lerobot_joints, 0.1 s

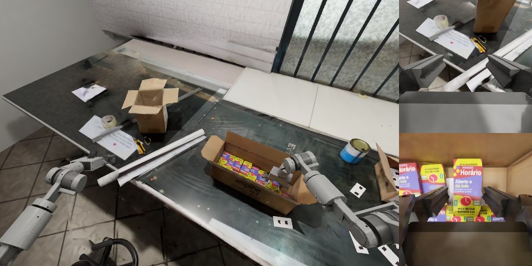R joints 121 -83 -86 -44 -1 59 44, 637 -411 46, 29 -17 -94, -51 -86 0, 64. L joints 79 95 -98 -81 10 44 -17, 688 489 212, 73 1 -68, 1 -100 0, 74. Torso joints 293. Base. Camera 106 2 1007, 69 0 -73, 1 -100 0
{"right_j1.pos": 121.4, "right_j2.pos": -83.3, "right_j3.pos": -86.2, "right_j4.pos": -43.8, "right_j5.pos": -1.3, "right_j6.pos": 59.4, "right_j7.pos": 44.0, "right_grip.pos": 86, "left_j1.pos": 78.9, "left_j2.pos": 95.3, "left_j3.pos": -98.0, "left_j4.pos": -81.3, "left_j5.pos": 10.4, "left_j6.pos": 44.1, "left_j7.pos": -16.6, "left_grip.pos": 100, "t1.pos": 293.0, "forward.pos": 0.0, "left.pos": 0.0, "turn_left.pos": 0.0}

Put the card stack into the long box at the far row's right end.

{"right_j1.pos": 120.6, "right_j2.pos": -83.2, "right_j3.pos": -86.1, "right_j4.pos": -47.5, "right_j5.pos": -1.2, "right_j6.pos": 62.3, "right_j7.pos": 43.8, "right_grip.pos": 100, "left_j1.pos": 78.9, "left_j2.pos": 95.3, "left_j3.pos": -98.0, "left_j4.pos": -81.3, "left_j5.pos": 10.4, "left_j6.pos": 44.1, "left_j7.pos": -16.6, "left_grip.pos": 100, "t1.pos": 293.0, "forward.pos": 0.0, "left.pos": 0.0, "turn_left.pos": 0.0}
